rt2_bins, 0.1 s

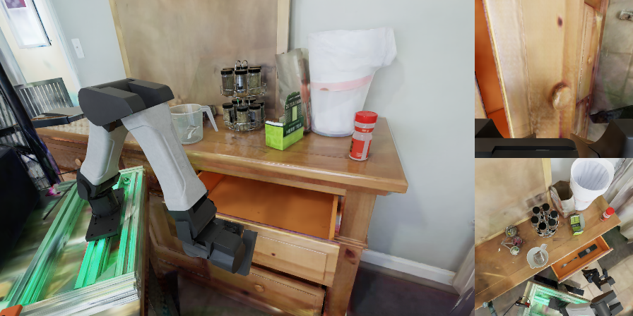R 269 -111 -153, 49 51 -70, -48 -52 -71, 50. Camera 207 -587 340, 25 85 -47, 95 -32 -7

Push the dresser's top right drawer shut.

0 134 135 128 128 129 127 82
